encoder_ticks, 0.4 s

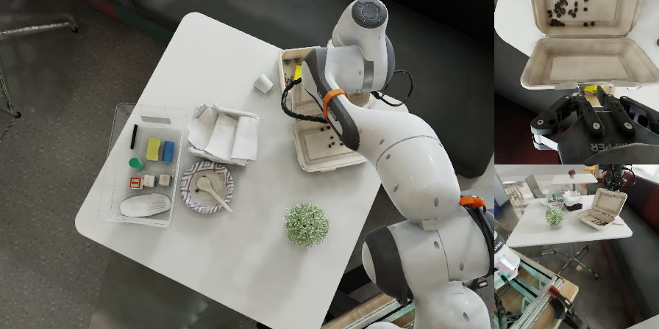R joints -10 43 -10 -80 8 127 -3, 720 -228 154, 9 -3 -100, 33 94 1, 30. Camera 419 194 1244, 16 -9 -98, -48 -88 0
1935,2533,1931,1139,2139,3497,2016,30

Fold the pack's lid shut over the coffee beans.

1968,2332,1918,839,2117,3604,1998,30
